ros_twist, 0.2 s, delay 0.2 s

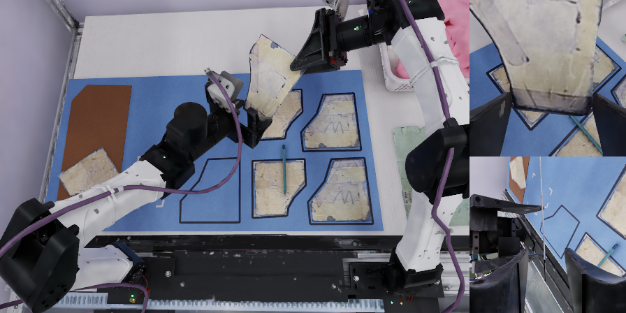R 424 -80 237, 9 88 -48, 27 -48 -83, 36. L 345 19 178, 70 -67 -24, -63 -74 22, 80. Camera 4 6 849, 33 7 -94, 3 -100 -7

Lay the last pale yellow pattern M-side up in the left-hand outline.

right_twist: {linear: {x: 0.000, y: -0.005, z: -0.001}, angular: {x: 0.00, y: 0.00, z: 0.00}}
right_gripper: {position: 0.000}
left_twist: {linear: {x: 0.000, y: 0.000, z: 0.000}, angular: {x: 0.00, y: 0.00, z: 0.00}}
left_gripper: {position: 0.069}
